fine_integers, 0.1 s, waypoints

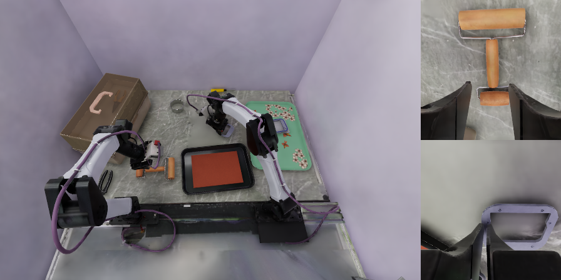R 418 -73 21, 6 16 -99, 86 -51 -3, 7. L 209 256 112, 2 -53 -85, -100 -6 1, 46. Camera -120 9 862, 50 -3 -86, -2 -100 2
41814,-7255,2148,-26341,-14925,-2046,688,20922,25588,11169,19729,-18412,5480,4557

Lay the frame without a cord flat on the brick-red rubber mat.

39717,-6192,6138,-27431,-13017,-2401,0,20922,25490,11202,19690,-18375,5530,4566
